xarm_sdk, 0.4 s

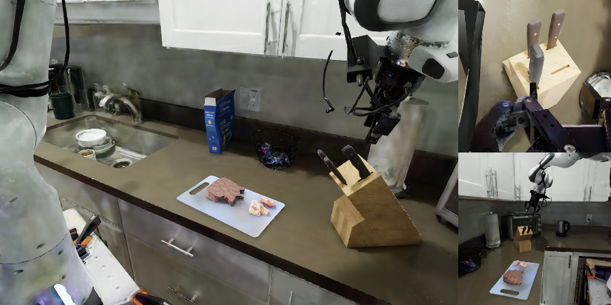R 594 -315 325, 22 25 -94, 84 44 32, 52. Camera -17 -494 545, 63 63 -44, 71 -70 1
arm.set_servo_cartesian([594.3, -315.3, 325.1, 161.4, -6.4, 120.0])
arm.set_gripper_position(500)

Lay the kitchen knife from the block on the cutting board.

arm.set_servo_cartesian([571.7, -322.2, 312.5, 148.0, -14.9, 108.2])
arm.set_gripper_position(506)
